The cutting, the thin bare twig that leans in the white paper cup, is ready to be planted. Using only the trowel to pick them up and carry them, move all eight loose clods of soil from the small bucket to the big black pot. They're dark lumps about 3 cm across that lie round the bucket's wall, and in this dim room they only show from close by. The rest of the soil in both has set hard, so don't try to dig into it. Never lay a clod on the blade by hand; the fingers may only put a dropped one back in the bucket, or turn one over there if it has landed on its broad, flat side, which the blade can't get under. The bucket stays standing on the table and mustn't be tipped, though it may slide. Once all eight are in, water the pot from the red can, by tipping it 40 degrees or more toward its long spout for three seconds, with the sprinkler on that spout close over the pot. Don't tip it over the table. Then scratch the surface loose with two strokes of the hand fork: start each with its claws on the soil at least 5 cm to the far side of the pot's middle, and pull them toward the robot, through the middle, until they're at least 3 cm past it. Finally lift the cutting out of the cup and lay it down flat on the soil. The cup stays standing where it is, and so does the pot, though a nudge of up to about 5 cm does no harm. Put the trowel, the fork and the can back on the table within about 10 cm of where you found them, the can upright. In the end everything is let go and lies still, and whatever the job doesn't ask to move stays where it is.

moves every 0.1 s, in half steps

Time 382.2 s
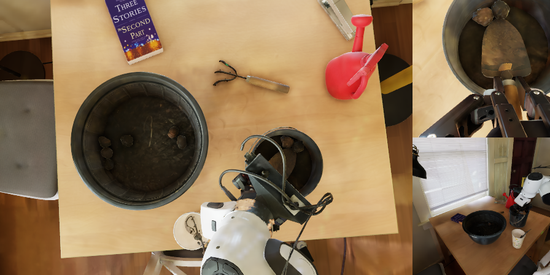C584 R525700242529589534572504430021e525566137

R512480502
R512480502
R512482504
R508486503
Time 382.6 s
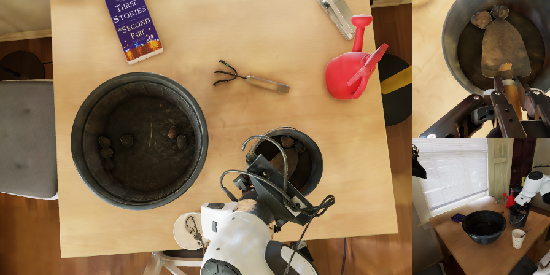C584 R526698242530589535571504430021e525566135

R508492501
R506498501
hold
R500504500
